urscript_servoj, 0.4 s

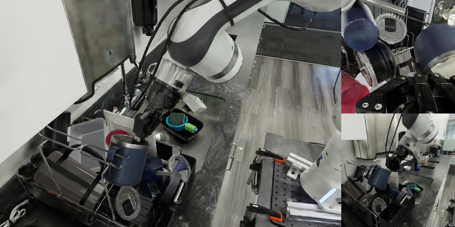R joints -46 -3 66 -134 64 146 -30, 537 261 283, 27 60 -76, -4 79 61, 7. Camera 308 590 705, 29 -71 -63, -92 -38 0
servoj([-0.8080, -0.0461, 1.1448, -2.3323, 1.1206, 2.5449, -0.5232])
rq_move(236)

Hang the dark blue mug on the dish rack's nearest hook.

servoj([-0.8046, 0.1007, 1.1439, -2.3139, 1.2529, 2.5713, -0.7008])
rq_move(255)
